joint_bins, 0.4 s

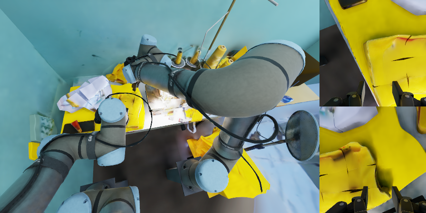R joints -62 -113 -97 -59 109 -31, 566 -6 125, -11 31 -95, 84 -48 -25, 42. L joints -98 -71 -143 -42 95 -72, 329 93 127, 27 6 -96, 87 -44 21, 48. Camera 69 4 740, 46 -19 -86, -22 -97 10

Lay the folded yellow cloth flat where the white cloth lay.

130 124 126 134 128 130 122 131 120 126 136 128 131 140
